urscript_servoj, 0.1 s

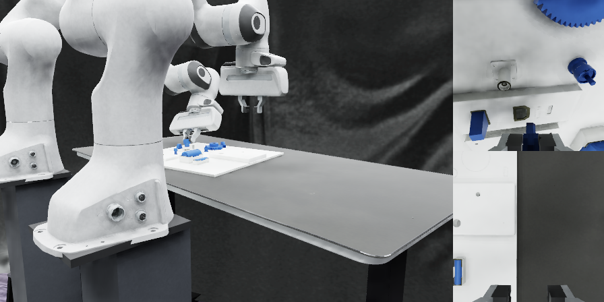R joints 8 2 8 -143 -1 146 52, 451 -121 170, 0 0 -100, 17 -99 0, 27. L joints 6 36 -8 -112 -12 111 42, 475 185 51, -58 -25 -77, 21 -97 16, 11. Camera -312 -802 235, 69 70 -18, 72 -70 0
servoj([0.1452, 0.0409, 0.1360, -2.5002, -0.0092, 2.5395, 0.8992]) # right
rq_move(167) # right
servoj([0.0973, 0.6306, -0.1407, -1.9535, -0.2104, 1.9384, 0.7265]) # left
rq_move(218) # left

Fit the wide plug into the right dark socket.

rq_move(163) # right
servoj([0.0894, 0.6501, -0.1309, -1.9356, -0.1810, 1.9419, 0.7312]) # left
rq_move(255) # left
